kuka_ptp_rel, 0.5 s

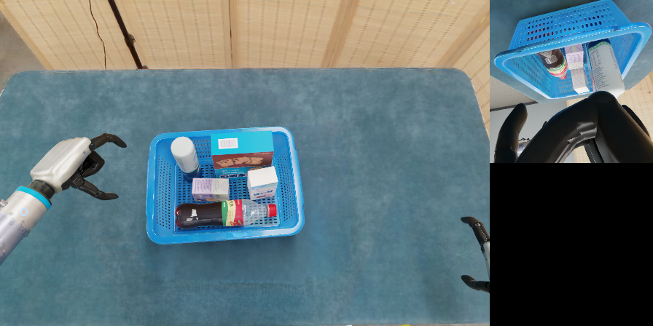R joints 3 -59 4 -98 -88 83 -12, 319 -436 187, 38 44 -82, 89 9 46, 102, tips -42 69 132, -47 155 128, -45 78 79, -57 79 65, -69 78 49. L joints -41 -54 -13 -100 64 43 -17, 457 244 212, 4 -80 -59, 99 -6 15, 92, tips 20 71 136, 32 152 136, 36 77 86, 48 79 70, 62 79 57. Camera 214 -17 842, 39 1 -92, 2 -100 0

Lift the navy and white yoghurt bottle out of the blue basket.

L: PTP_REL {A1 -10.95, A2 -5.62, A3 -3.57, A4 13.49, A5 0.43, A6 -15.10, A7 -12.43}
L: GRIP(89.5)
